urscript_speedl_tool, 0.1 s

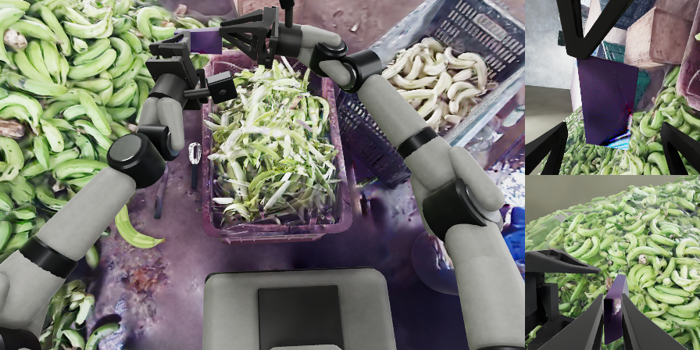R -52 467 426, -99 -10 9, 6 27 96, 14. L -115 496 393, 22 26 94, 20 93 -31, 76. Camera 1032, 3 95 31, 100 -3 0

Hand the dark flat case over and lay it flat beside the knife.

speedl(in_tool([0.000, 0.000, 0.000, 0.00, 0.00, 0.00]), a=5) # right
rq_move(255) # right
speedl(in_tool([0.000, 0.000, 0.041, 0.00, 0.00, 0.00]), a=5) # left
rq_move(40) # left
